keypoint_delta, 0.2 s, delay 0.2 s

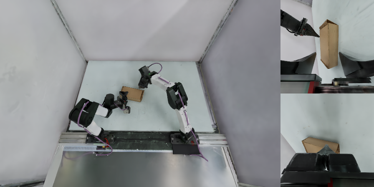R -13 922 601, -29 87 40, 89 40 -23, 0. L -119 923 495, 78 37 50, -12 88 -47, 88. Camera 985, -1 87 50, 100 1 0

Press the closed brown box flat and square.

R494490480498496506498496506 L500500500499504498501497502
